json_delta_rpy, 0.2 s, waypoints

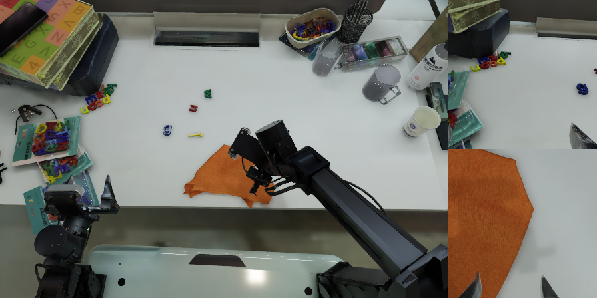R 303 -125 109, 41 20 -89, 82 -50 27, 42. L 243 296 124, 98 -1 -18, -1 -100 4, 88. Camera 13 -31 868, 39 0 -92, 0 -100 0

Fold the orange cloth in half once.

{"right": {"position": {"x": -1.8, "y": 9.2, "z": -3.9}, "rotation": {"roll": -2.3, "pitch": 3.7, "yaw": 2.7}, "grip": 0.47}}
